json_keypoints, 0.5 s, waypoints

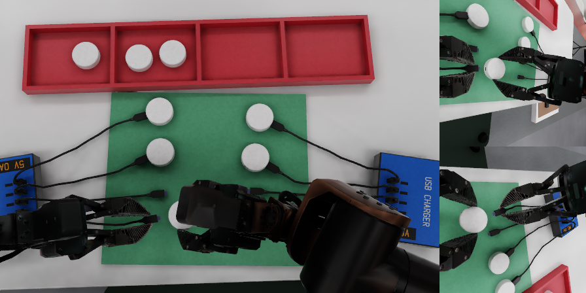R 356 55 48, 10 60 -79, 99 -17 0, 49. L 346 123 51, 13 -73 -67, -99 -17 -1, 12. Camera 298 4 842, 21 -1 -98, 1 -100 1
{"right": {"points": [343.5, -16.9, 143.7, 321.7, 60.8, 48.5, 389.3, 49.4, 48.4]}, "left": {"points": [330.7, 211.0, 130.9, 330.6, 120.2, 50.9, 361.9, 125.5, 51.1]}}

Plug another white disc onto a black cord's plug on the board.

{"right": {"points": [344.3, -16.8, 145.3, 329.8, 59.8, 50.2, 382.7, 51.0, 50.2]}, "left": {"points": [330.2, 207.2, 130.8, 335.8, 117.4, 50.8, 355.9, 120.8, 50.9]}}
